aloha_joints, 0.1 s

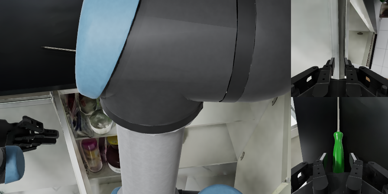R joints -200 -83 122 -134 -58 -82, 534 -131 36, 24 47 -85, 89 -46 0, 46. L joints -187 -66 145 -176 -151 -12, 346 87 -37, -5 -88 -48, 4 -48 88, 20. Camera -114 -32 696, 56 -17 -81, -29 -96 0
[-3.266, -1.159, 2.538, -3.079, -2.643, -0.210, 0.23, -3.495, -1.444, 2.132, -2.335, -1.015, -1.428, 0.54]

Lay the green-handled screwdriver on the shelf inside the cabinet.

[-3.266, -1.159, 2.538, -3.079, -2.643, -0.210, 0.23, -3.490, -1.430, 2.142, -2.365, -1.016, -1.415, 0.07]
